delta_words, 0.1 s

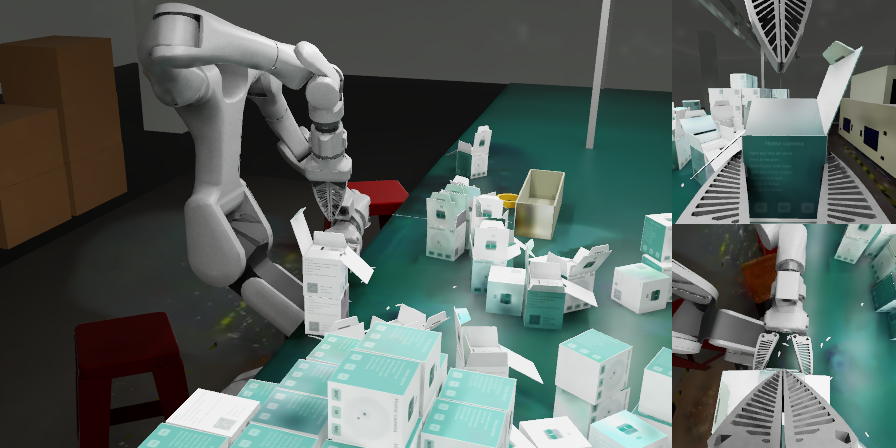R -11 586 1668, 3 95 32, 99 1 -14, 0. L -19 705 1652, -24 7 -97, -97 0 24, 100. Camera 861, 0 34 94, 100 0 0

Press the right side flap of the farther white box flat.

R down 15 away 10 tipnear 1 L close 4
